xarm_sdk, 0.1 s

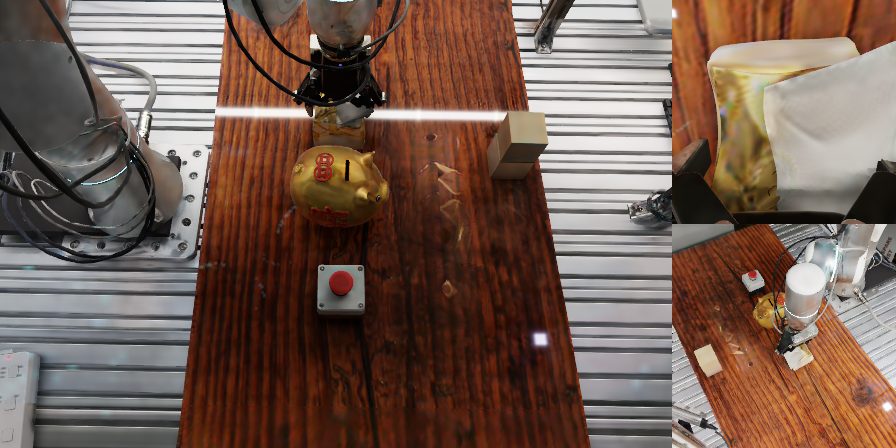R 349 172 19, 0 0 -100, 100 0 0, 93. Camera 354 -372 803, -1 38 -92, 100 2 0
arm.set_servo_cartesian([349.0, 172.5, 19.1, 179.9, 0.1, 90.1])
arm.set_gripper_position(841)

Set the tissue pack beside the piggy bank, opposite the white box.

arm.set_servo_cartesian([348.8, 172.3, 26.2, 179.9, 0.2, 90.2])
arm.set_gripper_position(850)
